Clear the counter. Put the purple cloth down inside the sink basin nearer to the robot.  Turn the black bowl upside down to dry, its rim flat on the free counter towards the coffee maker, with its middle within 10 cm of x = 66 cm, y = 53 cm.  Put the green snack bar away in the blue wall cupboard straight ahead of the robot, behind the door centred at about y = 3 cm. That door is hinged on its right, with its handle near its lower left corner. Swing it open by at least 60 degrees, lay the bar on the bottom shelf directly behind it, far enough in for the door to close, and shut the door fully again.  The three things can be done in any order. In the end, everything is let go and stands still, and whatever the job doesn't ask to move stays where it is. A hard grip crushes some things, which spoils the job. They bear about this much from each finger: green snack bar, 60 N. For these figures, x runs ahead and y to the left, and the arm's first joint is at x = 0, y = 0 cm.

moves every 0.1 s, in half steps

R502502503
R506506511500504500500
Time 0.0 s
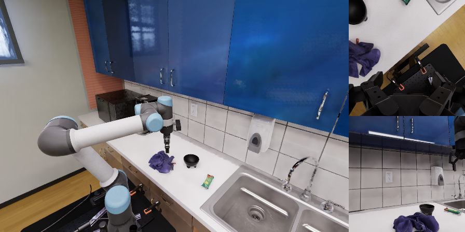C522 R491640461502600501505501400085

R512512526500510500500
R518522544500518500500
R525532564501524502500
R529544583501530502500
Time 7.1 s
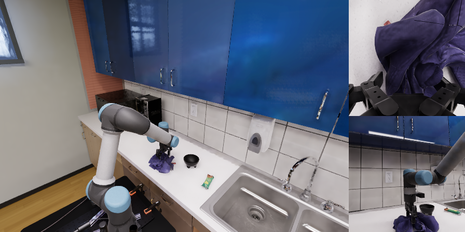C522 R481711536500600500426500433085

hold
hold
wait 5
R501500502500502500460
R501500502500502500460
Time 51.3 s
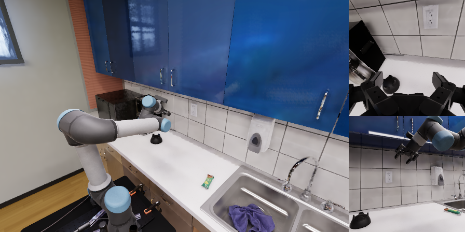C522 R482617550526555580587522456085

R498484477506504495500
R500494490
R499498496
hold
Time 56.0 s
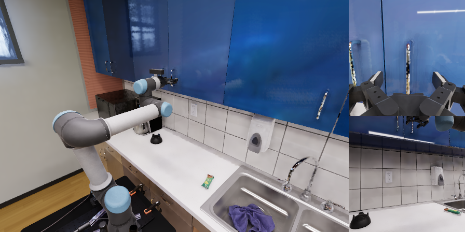C522 R498551536557500582582499443085

R499500498500500500460
R499500498500500500460
hold
R500500500500500500460
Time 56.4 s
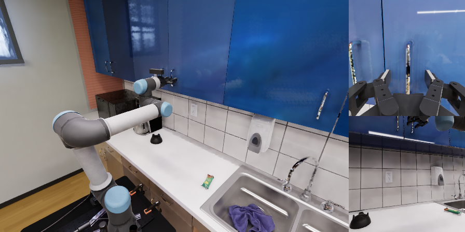C522 R497551535557500582582499443052

R500502500498500501460
R500502500498500501460
R500502500498500501460
R500500500500500500462
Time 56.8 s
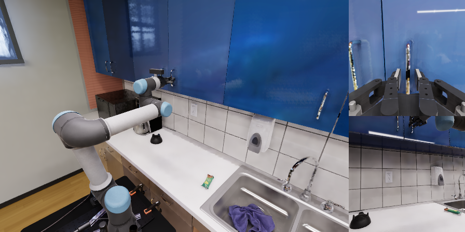C522 R497551535557500582582500443017

R500500500500500500475
R500498500500500500490
R501498502500500500493
R501498502500500500493
R501498502500500500493
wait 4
R495498494502496499493
R488498487502492499493
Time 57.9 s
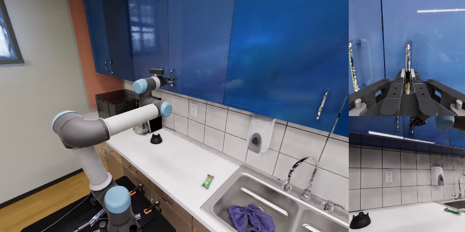C522 R497551535557501582582499443007

R481498477502488499493
R475498469500486500493
R471498464500484500493
R469498461500482500493
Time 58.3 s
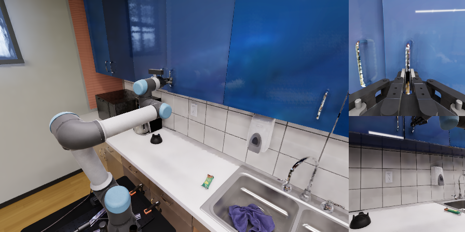C522 R495551532552500585585499448007

R467498459500482500493
R469498458502482499493
R471498457502482499493
R471498457502484499493
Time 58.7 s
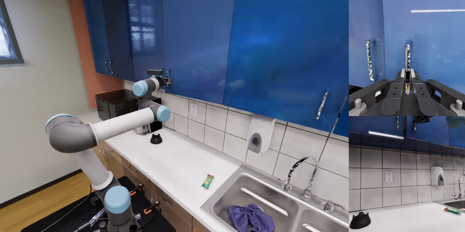C522 R491551528545500589589500455007

R472498456500484500493
R472498456500484500493
R474498455500484500493
R474498455500482500493
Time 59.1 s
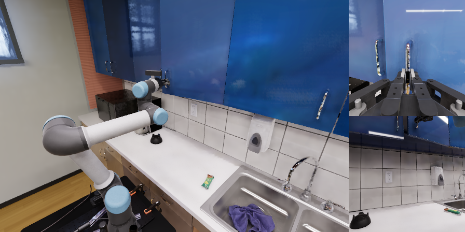C522 R488551523539501592592500461007

R477498459502484499493
R477498459502484499493
R479498458502486499493
R479498455500484500493
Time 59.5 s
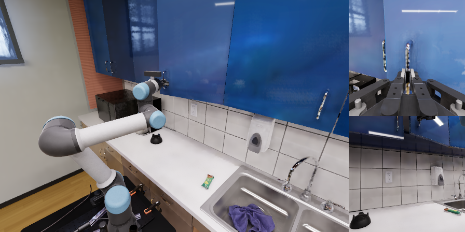C522 R485551518532500595595500468007

R478498454500484500493
R480498453500484500493
R480498453500484500493
R480498453502484499493
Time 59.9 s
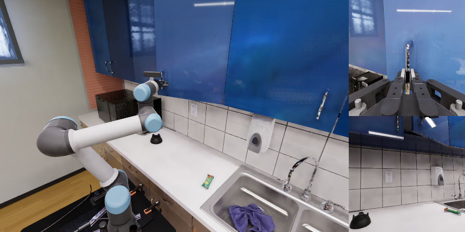C522 R482551513525501597597500475007

R483498458502486499493
R483498458502488499493
R485498456500488500493
R485498454500490500493
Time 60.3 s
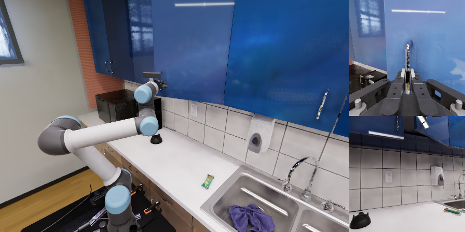C522 R480551508518500598598500482007

R485498454500490500493
R487498452500490500493
R487498452500490500493
R487498452500490500493
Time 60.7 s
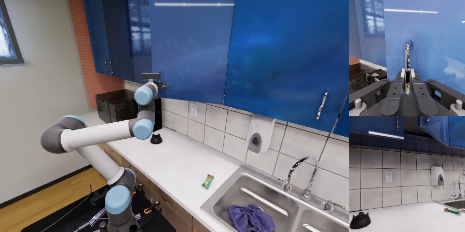C522 R478551502514500599599500486007

R488498457500492500493
R489498456502492499493
R491498454502492499493
R491498454500492500493
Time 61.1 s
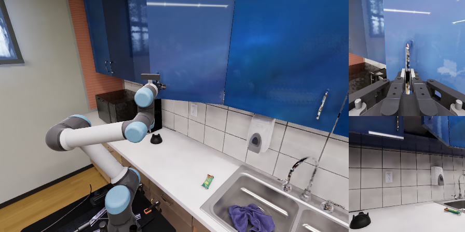C522 R476551497510500600600500490007

R491498452500492500493
R491498452500492500493
R493498450500492500493
R493498450500490500493
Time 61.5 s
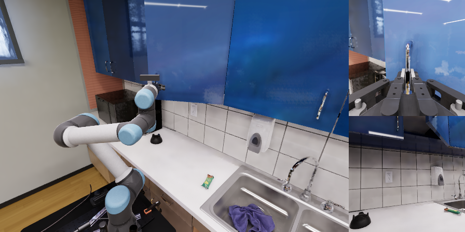C522 R475551491506500600600499494007

R495498456500492500493
R495498456501492502493
R497498455500492503493
R497498452500490503493
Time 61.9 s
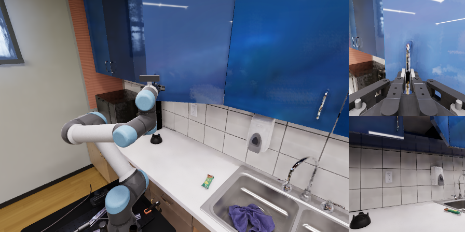C522 R474551486502500600600499498007

R499498451500490503493
R497498450501490502493
R499498448501490502493
R499498448501490502493
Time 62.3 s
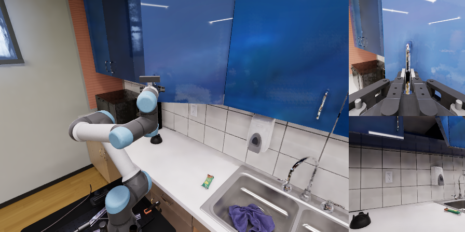C522 R473551480498500600600499502007

R500498453501492502493
R501498454501490502493
R503498453500490500493
R504498452500490500493
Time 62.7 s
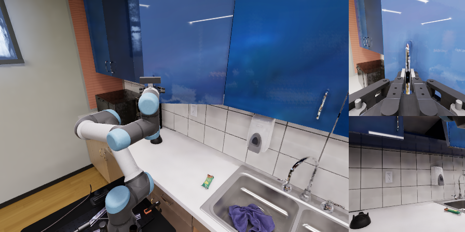C522 R473551475494500600600499506007

R505498449500490500493
R506498448500490500493
R505498446501490502493
R505498446501490502493
